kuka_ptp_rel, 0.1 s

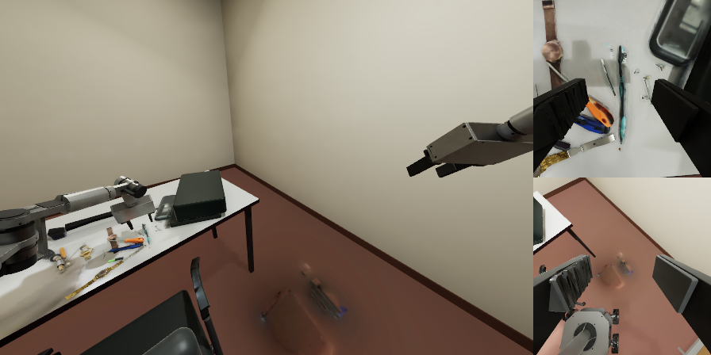R joints 81 10 -26 -102 95 95 48, 545 -442 461, 65 3 -76, 0 -100 -4, 72. L joints 13 46 -11 -37 -77 61 -59, 780 615 78, 31 26 -91, 65 -76 0, 72. Base. Camera 121 0 648, 90 0 -44, 0 -100 0

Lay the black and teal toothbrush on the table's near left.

R: GRIP(71.2)
L: PTP_REL {A1 0.01, A2 0.65, A3 0.00, A4 1.49, A5 -0.44, A6 0.21, A7 1.12}
L: GRIP(33.0)
